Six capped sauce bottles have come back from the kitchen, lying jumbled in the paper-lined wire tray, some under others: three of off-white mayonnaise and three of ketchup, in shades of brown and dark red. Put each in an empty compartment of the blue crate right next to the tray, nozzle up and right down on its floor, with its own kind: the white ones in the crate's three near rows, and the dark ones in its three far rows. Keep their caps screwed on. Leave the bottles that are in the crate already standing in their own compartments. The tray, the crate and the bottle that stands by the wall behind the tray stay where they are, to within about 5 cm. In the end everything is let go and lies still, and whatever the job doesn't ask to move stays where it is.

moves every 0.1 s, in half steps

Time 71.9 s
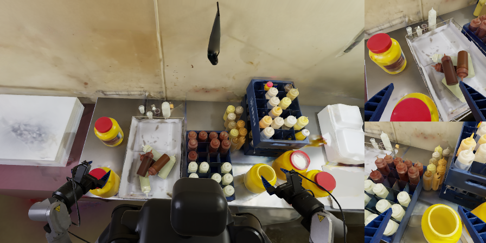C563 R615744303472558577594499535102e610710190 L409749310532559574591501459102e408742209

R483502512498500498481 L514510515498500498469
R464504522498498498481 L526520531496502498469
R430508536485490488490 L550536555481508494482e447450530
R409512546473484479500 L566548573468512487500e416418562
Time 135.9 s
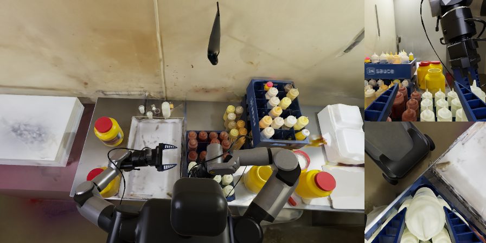C563 R527780293478595479429499570056e602688299 L501756327597476500500500400086e405745275

R502540498
R502542498
R502548498
R502554498
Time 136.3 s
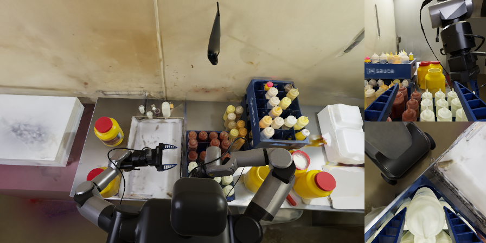C563 R527789293478595479429499570056e601694301 L501756327597477500500500400086e405745275

R502562498
R502568496
R501570494
R502570496
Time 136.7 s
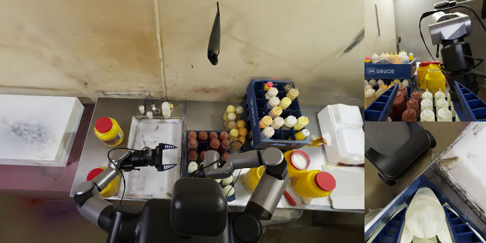C563 R527803293478595479429499570056e599701303 L501756327597477500500500400086e405745275

R502556496
R502542496
R502520498
R502506500
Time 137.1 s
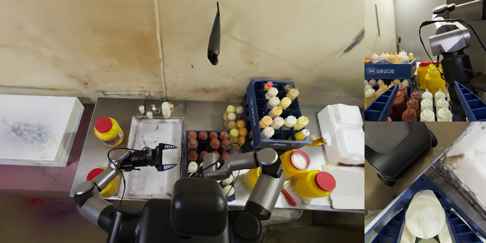C563 R527810293478595478429500571056e597706303 L501756327597477500500500400086e405745275

hold
hold
R500500500498500502516
R500500500498500502516
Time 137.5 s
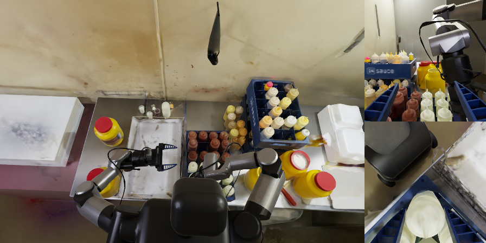C563 R527810293478595477429500570063e598706303 L501756327597477500500500400086e405745275

R500490502500502500513
R500480502
R500460500
R502446500
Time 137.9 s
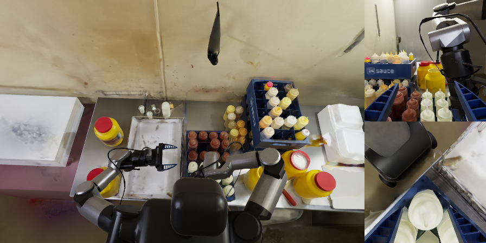C563 R527804292478595477430501571070e599702302 L501756327597477500500500400086e405745275

R500414502
R500386504
R530384513
R563394519
